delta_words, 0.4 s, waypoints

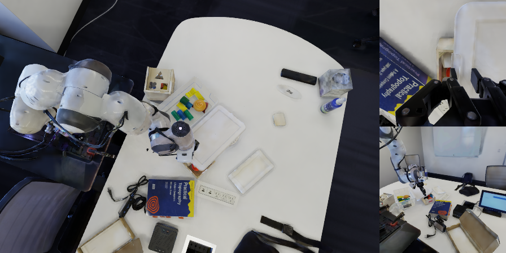R -4 1308 108, 10 97 -22, 72 9 68, 27. Camera 1423, 0 98 19, 100 0 0

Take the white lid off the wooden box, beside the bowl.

R right 65 down 1 away 34 tipaway 2 tipleft 2 close 27
